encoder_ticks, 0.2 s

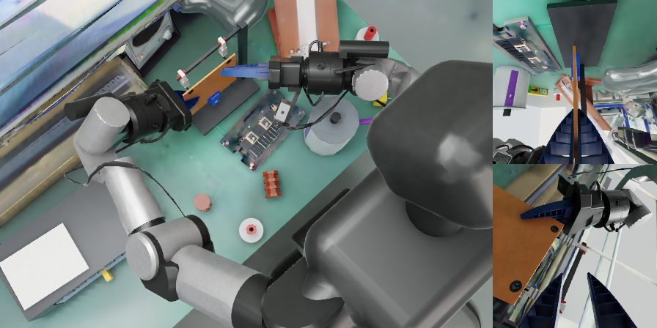R joints -3 -29 24 -116 -71 15 101, 430 -13 294, 69 72 -8, -31 40 86, 32. L joints -55 31 -25 -49 91 80 -4, 470 60 181, -1 -73 -69, 100 -2 1, 4. Camera 124 212 1202, 14 -13 -98, -67 -74 0
2009,1715,2322,733,1237,2220,3199,32,1421,2403,1767,1493,3086,2953,2006,4

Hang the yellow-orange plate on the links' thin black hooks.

2009,1715,2322,733,1237,2220,3199,32,1405,2395,1769,1527,3088,2954,2022,0
